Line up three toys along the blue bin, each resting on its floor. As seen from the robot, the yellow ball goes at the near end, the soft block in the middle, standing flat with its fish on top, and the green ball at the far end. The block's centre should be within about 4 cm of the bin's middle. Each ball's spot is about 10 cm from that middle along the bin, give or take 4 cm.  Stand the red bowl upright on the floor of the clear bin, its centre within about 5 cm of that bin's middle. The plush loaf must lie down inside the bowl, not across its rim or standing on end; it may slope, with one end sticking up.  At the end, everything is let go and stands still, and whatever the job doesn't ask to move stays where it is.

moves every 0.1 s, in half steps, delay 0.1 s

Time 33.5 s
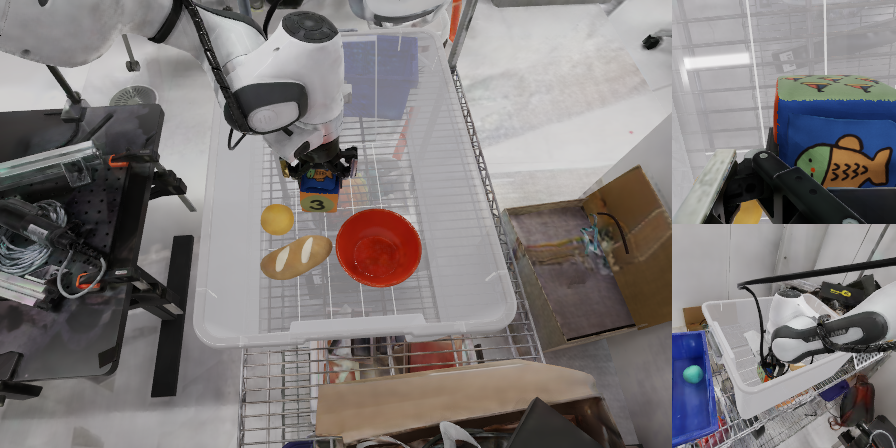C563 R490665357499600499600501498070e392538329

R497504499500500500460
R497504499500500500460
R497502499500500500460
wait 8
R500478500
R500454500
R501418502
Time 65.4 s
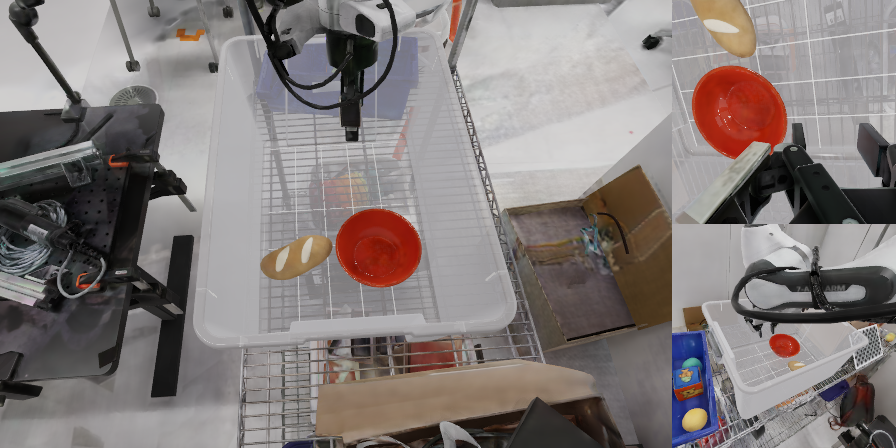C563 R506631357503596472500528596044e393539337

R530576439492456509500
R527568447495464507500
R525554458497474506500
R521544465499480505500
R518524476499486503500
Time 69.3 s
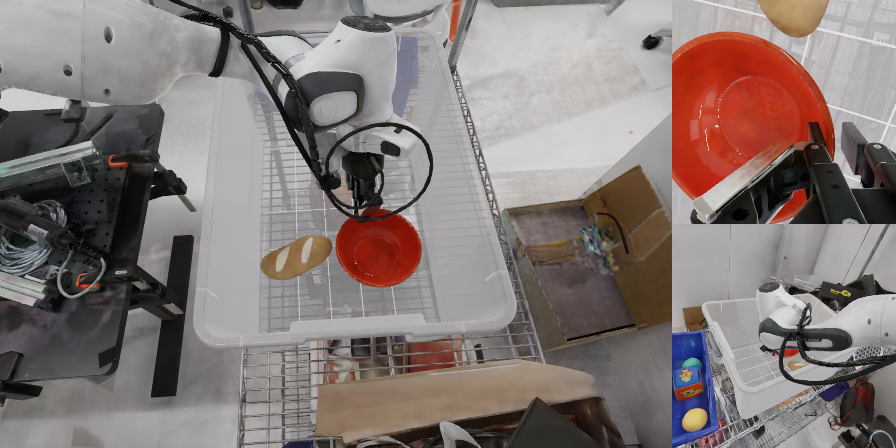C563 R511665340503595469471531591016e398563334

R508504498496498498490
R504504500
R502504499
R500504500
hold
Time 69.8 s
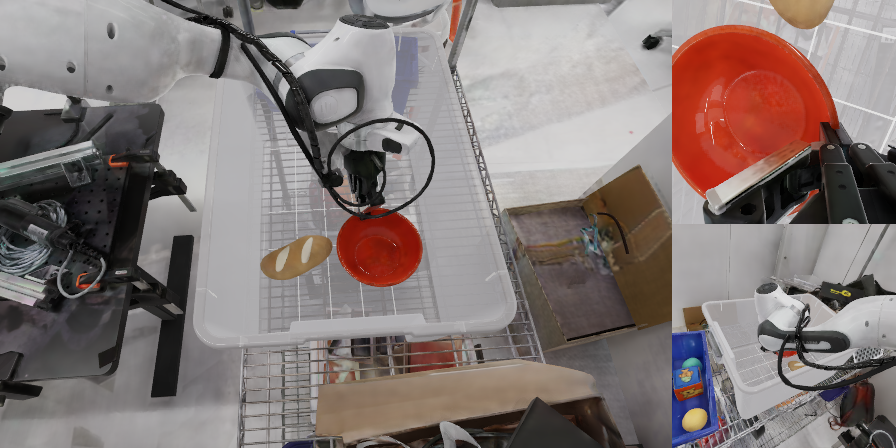C563 R512665340504594467470533589003e398563335

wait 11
R497486502
R496466505
R487448517
R476428530
R460422546
R446420554
R434430561
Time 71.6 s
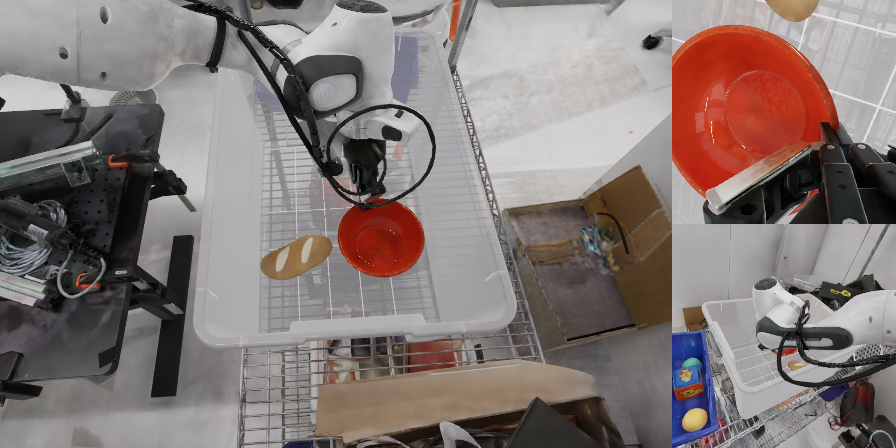C563 R512661344506595468469532590003e398559335

R426442561
R421462559
R423476558
R432498546
R441512534494502501497
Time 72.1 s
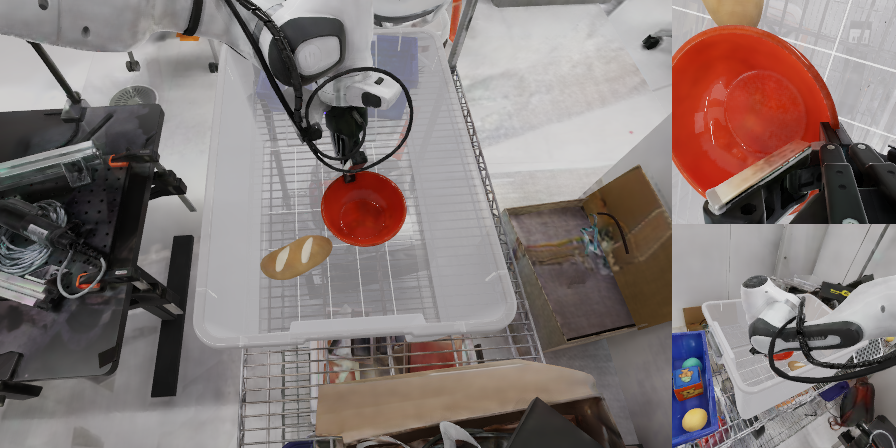C563 R504657357505595469469531590003e396550336

R457520518494502501497
R470520504493502500497
R482514497494502497497
R489508493494504497497
R492498493494504497497
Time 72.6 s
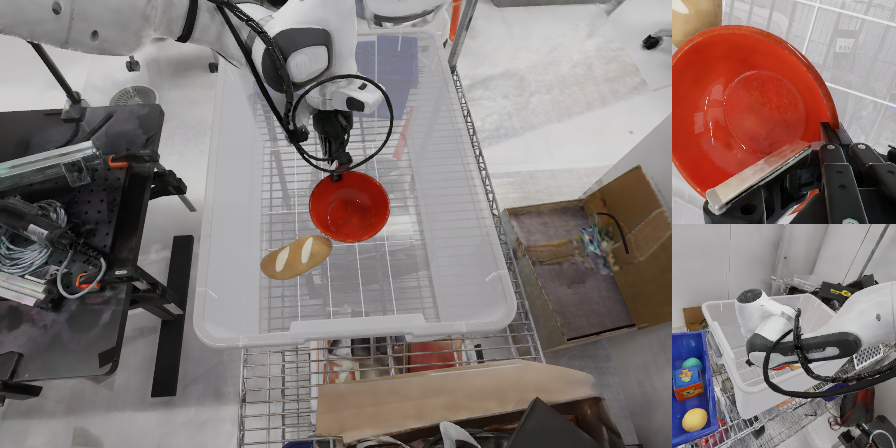C563 R499664361504595469469530590003e396550337

R491496496495502499497
R489496497
R489496497
R489494497
R489494497
R491494496
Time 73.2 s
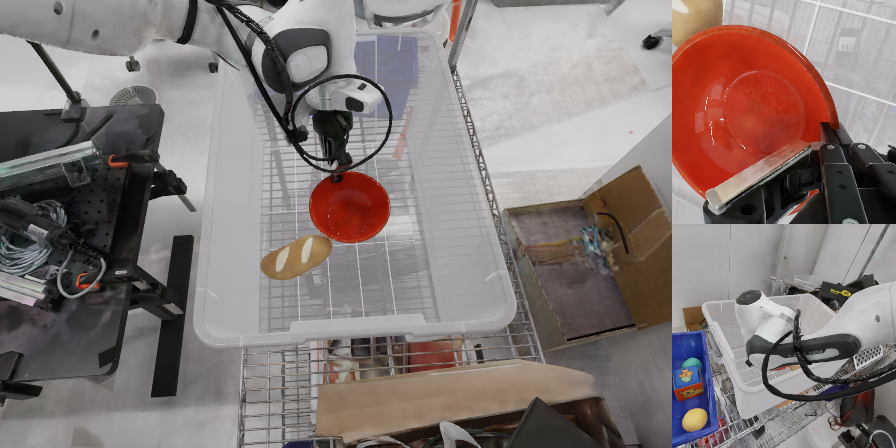C563 R499665361505595469469531590003e396550337

R490494494
R491492496
R491492496
R494492497
R497492499
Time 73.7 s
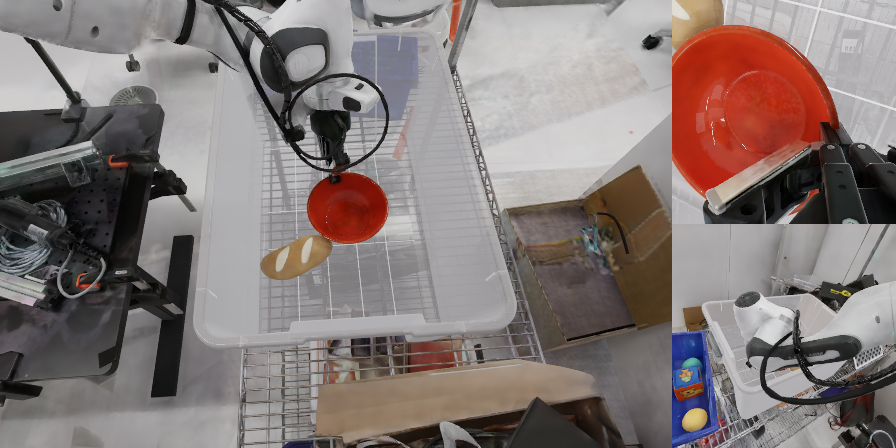C563 R497665361504594467470533590003e396549337

R500492500
R503492501
R503492501
R503494501
R503496501
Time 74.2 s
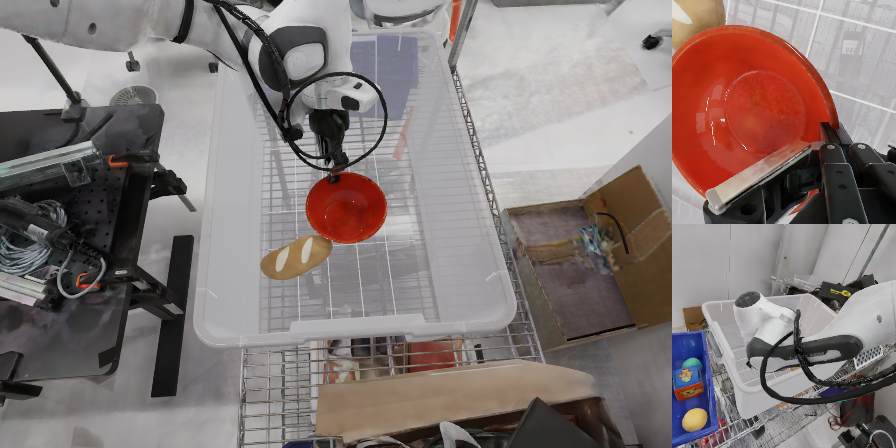C563 R497664361505594467470533589003e396548337

hold
hold
hold
hold
R498500501501500502533
R498500501501500502533
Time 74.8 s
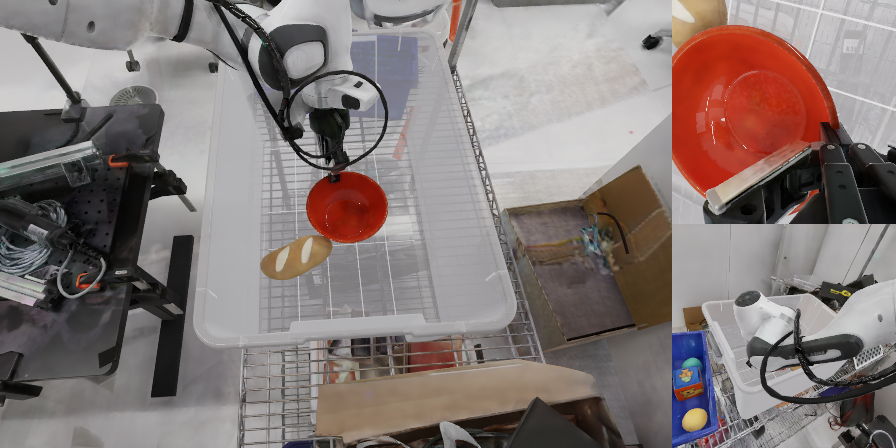C563 R497664361505594467470533589006e395548337

R498500501501500502530
R498500501501500502520
R498500501501500502510
hold
hold
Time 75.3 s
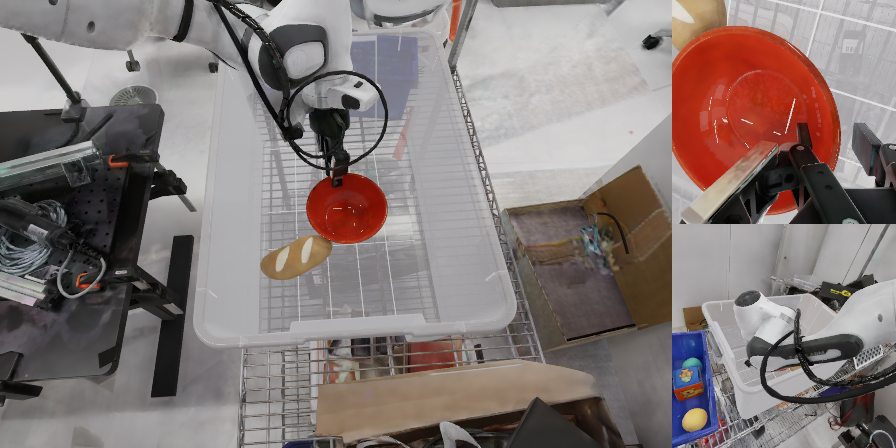C563 R497664361505594467470533590036e395548337

hold
hold
hold
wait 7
R500482504
R497464511
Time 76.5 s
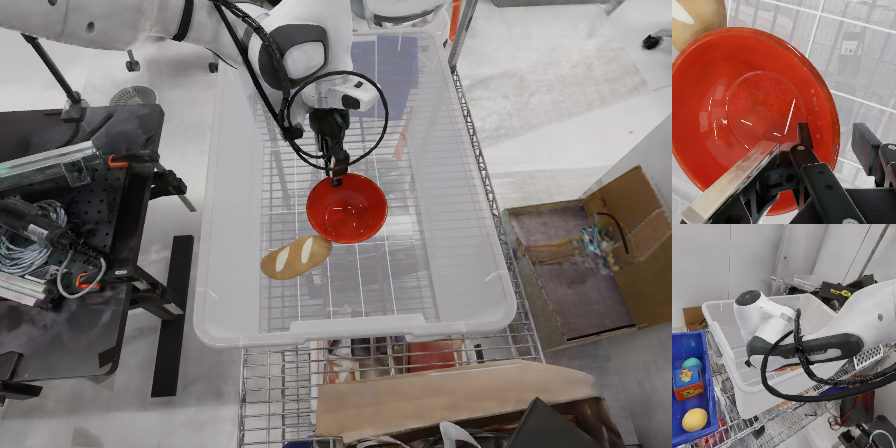C563 R497663361504594467470533590036e395547337

R492436514501500502540
R486412512501500502540
R470400476506498510540
R454398439508496518537
R441422393513494527528
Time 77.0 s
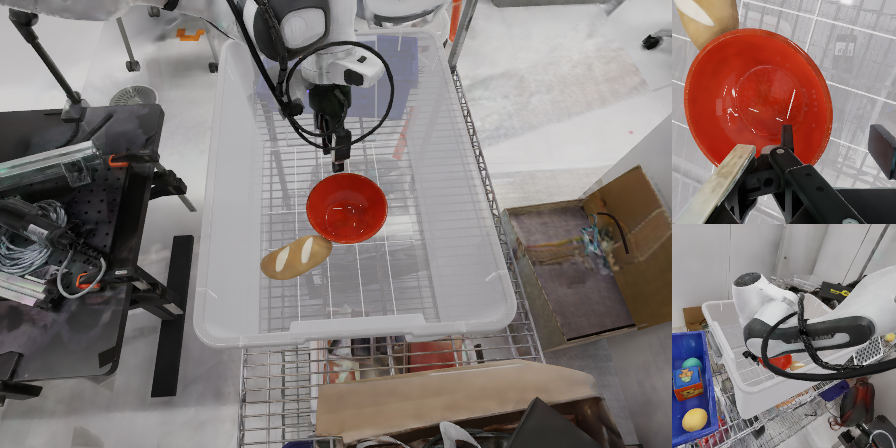C563 R496651362501595469469530590063e393542335

R434446365517492529518
R435480362517492529509
R439504369516492528500
R446524393514494524500
R454534411514494520500
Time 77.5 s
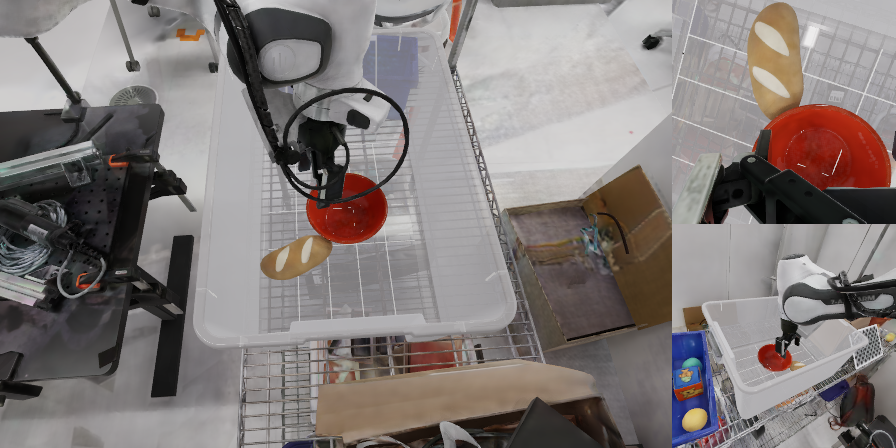C563 R486642335482596480461512591087e389534320

R464542433512494516500
R474548446510496513500
R482550460508498509500
R489548469507498508500
R497534483
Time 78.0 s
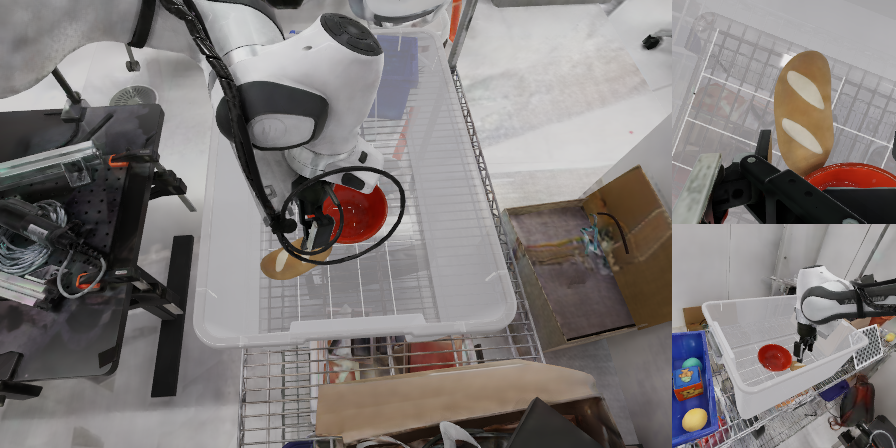C563 R480648323474595485457502590087e388536313

R502522492
R508514498
R509510499
R509508499
R509510499
R507510500
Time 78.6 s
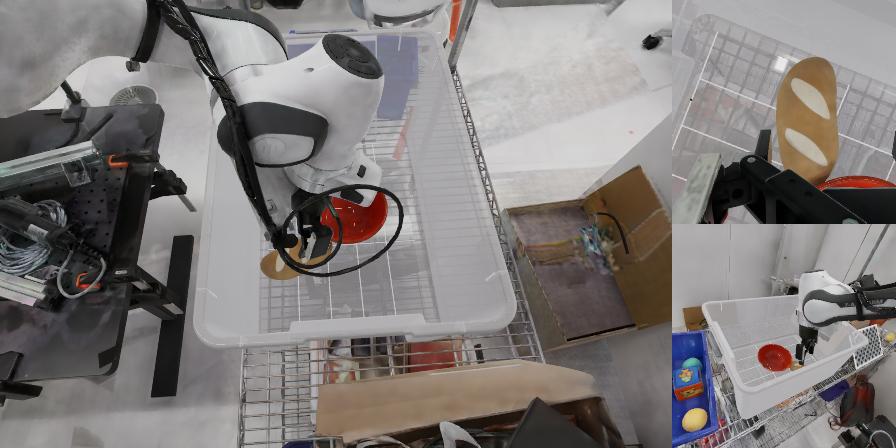C563 R479650322473595487457500590087e388538312

R505508501
R504506500
hold
hold
hold
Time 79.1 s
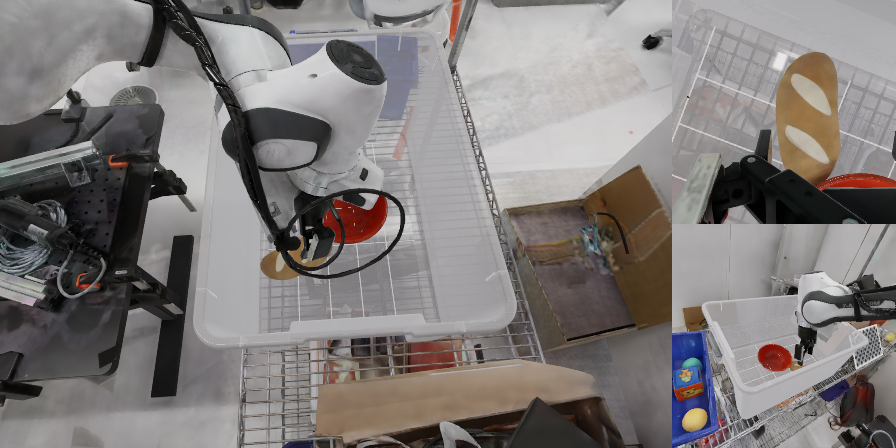C563 R480651322473595487457500590087e389539312

hold
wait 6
R500520493
R501542486502500499500
R503568485
R507590489
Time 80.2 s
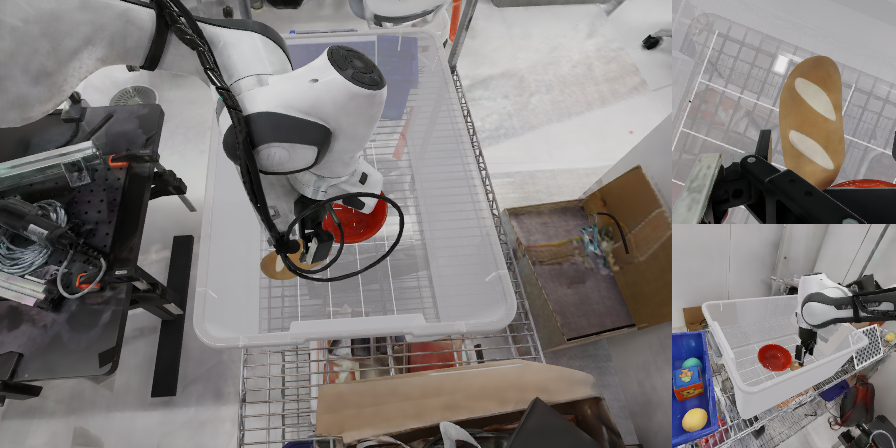C563 R479654320471595486458500591087e390541312

R511592496504498495500
R514588501504498495500
R518572503503498494500
R520556502503498494500
R520536502501498495500
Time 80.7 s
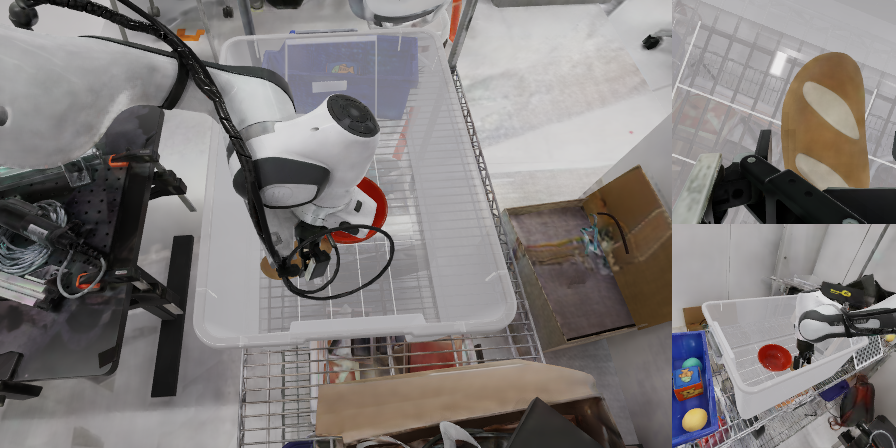C563 R478669320471595488458499591087e392548311

R520520502501498495500
R519512501500498493460
R517508502501496495460
R514508501501498495460
R512508500501498495460
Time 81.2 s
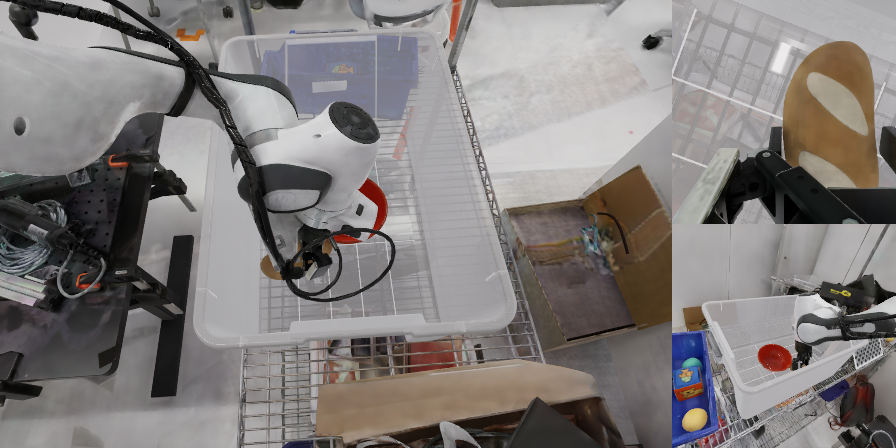C563 R479670320472595487458499591068e392550312

R507508500502498496460
R503508501502498499460
R499508503502498499460
R499506503502500499460
R499506503
